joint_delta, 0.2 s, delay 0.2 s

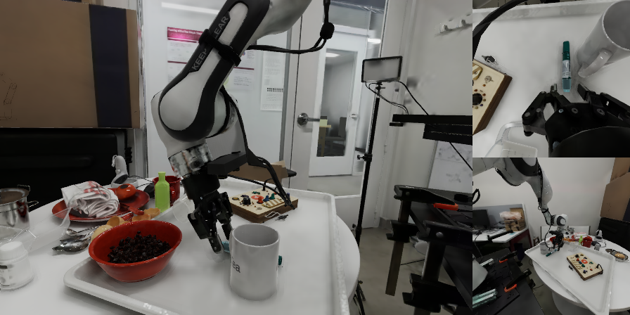R joints 7 58 -3 -90 3 123 2, 548 45 25, -44 -2 -90, -1 100 -1, 52. Camera 338 484 307, 39 -90 -19, -92 -40 3

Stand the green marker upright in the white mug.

R499501501489503521500501
